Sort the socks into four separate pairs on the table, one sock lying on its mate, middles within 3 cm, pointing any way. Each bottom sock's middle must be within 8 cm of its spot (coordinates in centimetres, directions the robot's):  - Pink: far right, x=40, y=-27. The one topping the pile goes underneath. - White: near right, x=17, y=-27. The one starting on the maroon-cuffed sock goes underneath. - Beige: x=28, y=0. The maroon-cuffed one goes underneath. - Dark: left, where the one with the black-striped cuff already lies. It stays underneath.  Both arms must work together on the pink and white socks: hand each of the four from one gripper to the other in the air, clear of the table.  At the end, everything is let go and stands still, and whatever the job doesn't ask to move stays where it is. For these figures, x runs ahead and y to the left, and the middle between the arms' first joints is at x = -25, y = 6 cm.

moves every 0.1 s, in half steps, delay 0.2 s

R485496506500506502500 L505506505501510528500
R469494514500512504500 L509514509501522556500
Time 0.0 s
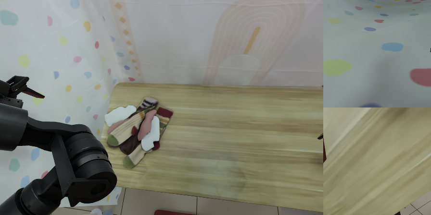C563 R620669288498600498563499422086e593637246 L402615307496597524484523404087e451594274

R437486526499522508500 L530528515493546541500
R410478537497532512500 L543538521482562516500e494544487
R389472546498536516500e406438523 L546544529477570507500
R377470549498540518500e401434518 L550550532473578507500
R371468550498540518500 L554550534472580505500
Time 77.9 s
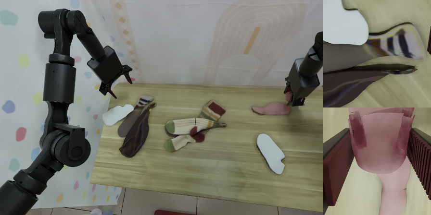C563 R603685341525596511499512401043e612615260 L440676359503600503569496573083e423612284

R435546498
R451542498
R469530498
R484520498
R494508501
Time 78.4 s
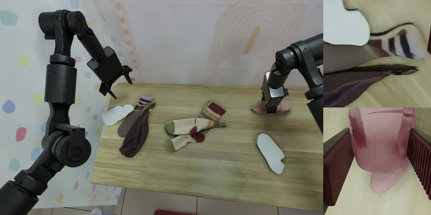C563 R589696341524596511500512401043e602618259 L440676358503600502569496573083e424612284

hold
hold
hold
hold
hold
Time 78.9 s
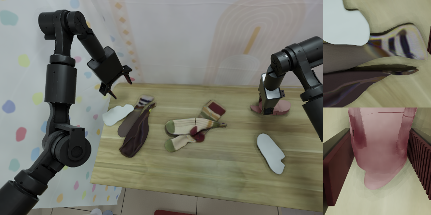C563 R588697341524596511500512401043e600618259 L440676358503600502569496573083e424613283

hold
R500500500500500500517 L502512496498498502460
R500502500500500500517 L503524494498496502460
R500500500500500500513 L506548485498496502460
L506568479498494502477
R498494500 L507578477498494504500
R496486500 L506580479497494504500
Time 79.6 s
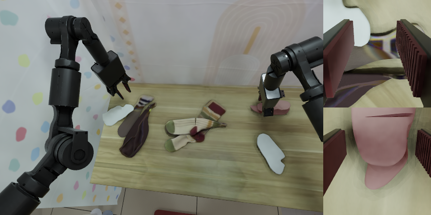C563 R588697341524596511500512401058e600618259 L442685356502600501566498575029e425616281

R494464499500502500505 L505564487
R494444497500504500505 L501546494
R495418495500506504517 L500528496
R499402492501510506516 L500516498
R503400492501512508521 L497508494500500500470
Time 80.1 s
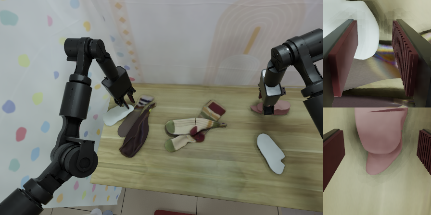C563 R586686339524597510497511401065e600614261 L442699353500600500564500577029e425622277

R505404489501512508513 L491502489500500500470
R505432491500508504508 L493500491500500500481
R502456496502504502500 L495502493500500500489
R500478498 L498500496500500500489
R500494500 L498502496500500500489
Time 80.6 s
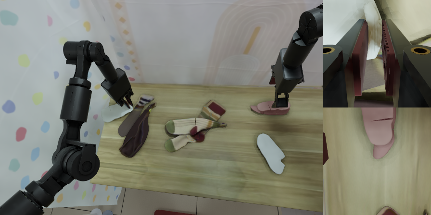C563 R586665337520598509488512401083e602608264 L441700352500600501564499577011e425624276

hold
hold
hold
hold
L500494498
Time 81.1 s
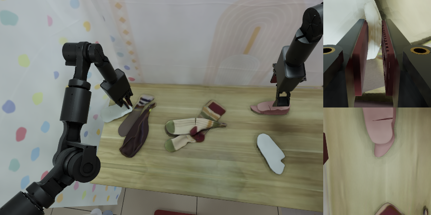C563 R586664337520597510488512401083e602608264 L440700352500600501564499577011e425625275

L500488498
L495476495
L493466493
L491450489
L488438483
R486494500499504506500 L496424482503500496490
